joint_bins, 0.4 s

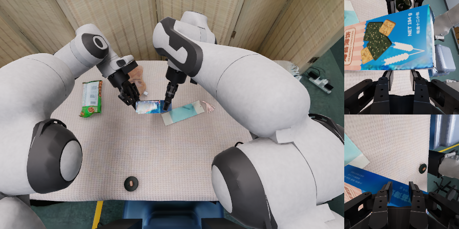R joints 12 32 2 -87 25 89 67, 529 -1 205, -55 31 -78, -79 13 61, 29. L joints -2 36 2 -86 -30 81 49, 537 119 185, -60 -48 -64, -77 13 62, 29. Camera 196 -33 857, 41 2 -91, -1 -100 -2

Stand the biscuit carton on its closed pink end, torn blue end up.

129 164 140 168 142 84 147 89 139 134 134 126 131 94 109 89
